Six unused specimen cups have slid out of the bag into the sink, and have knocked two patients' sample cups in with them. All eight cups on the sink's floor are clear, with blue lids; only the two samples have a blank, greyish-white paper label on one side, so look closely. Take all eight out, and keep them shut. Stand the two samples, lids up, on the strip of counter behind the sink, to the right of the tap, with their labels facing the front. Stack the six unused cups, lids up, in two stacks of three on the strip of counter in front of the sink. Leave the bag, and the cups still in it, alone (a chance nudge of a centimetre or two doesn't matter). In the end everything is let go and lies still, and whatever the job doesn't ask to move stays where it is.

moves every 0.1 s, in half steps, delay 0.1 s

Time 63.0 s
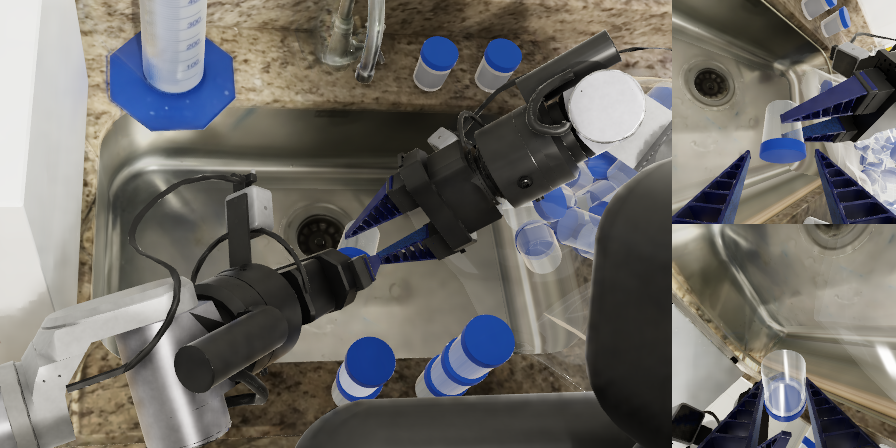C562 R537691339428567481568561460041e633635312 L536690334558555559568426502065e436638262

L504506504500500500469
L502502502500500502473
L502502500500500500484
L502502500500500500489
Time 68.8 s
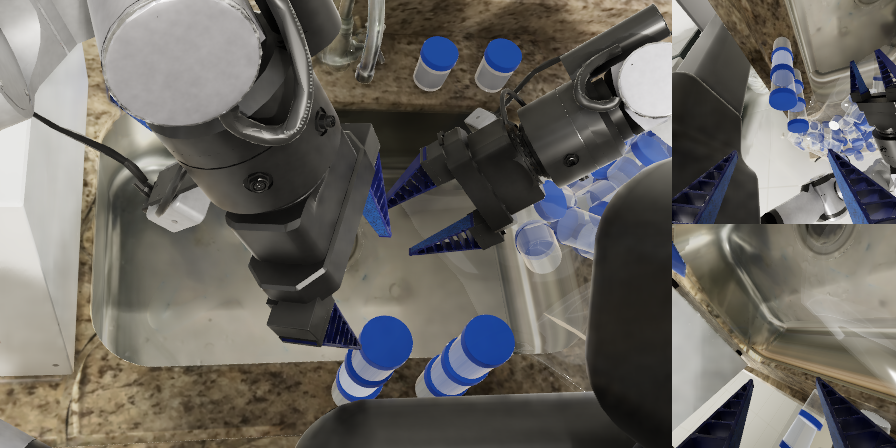C562 R545683342428567481568561459064e639631311 L528633304548587487527500596091e437592285

hold
hold
hold
hold
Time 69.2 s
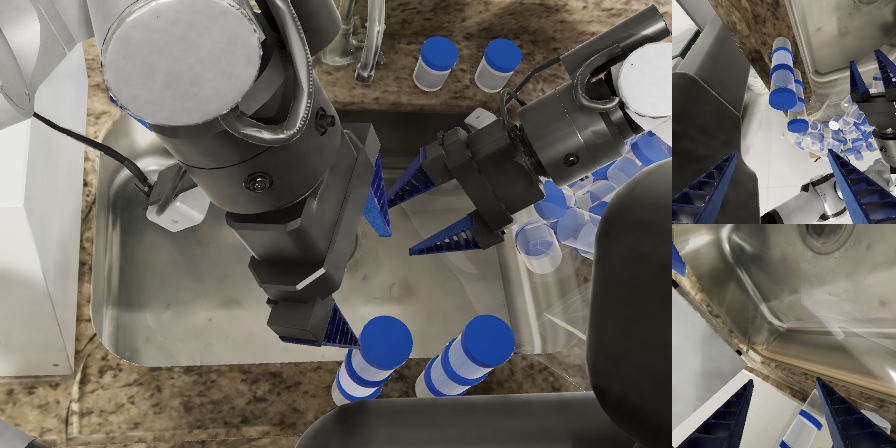C562 R545683342428567481568561459064e639631311 L528633304548587487527500596091e437592285

hold
hold
hold
hold
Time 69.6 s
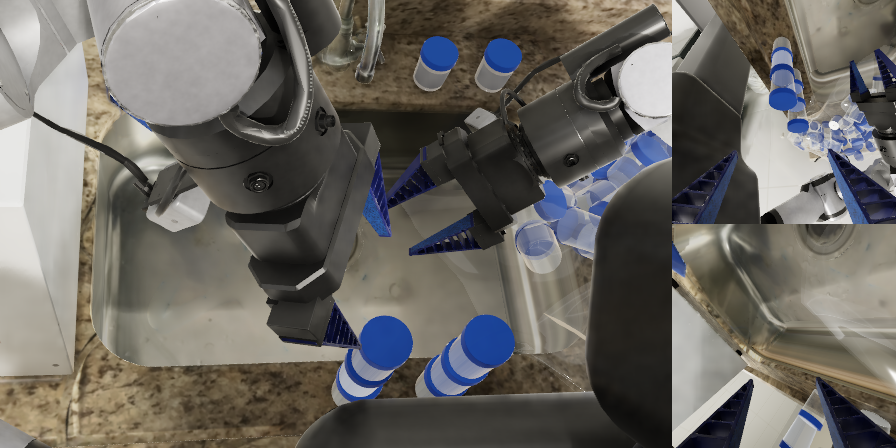C562 R545683342428567481568561459064e639631311 L528633304548587487527500596091e437592285

done
